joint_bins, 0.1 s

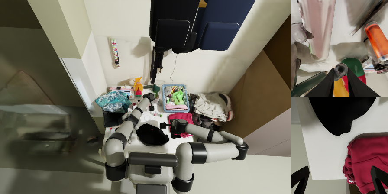R joints -55 72 -75 -142 -6 58 -58, 301 -181 148, -1 0 -100, 100 -2 -1, 89. L joints -44 -15 -25 -36 -117 -30 -61, 631 23 62, 43 32 -84, -37 91 16, 19. Camera -140 40 1215, 57 -1 -82, 2 -100 3

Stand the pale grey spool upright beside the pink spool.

128 128 128 128 128 128 128 253 128 136 120 115 154 133 116 38
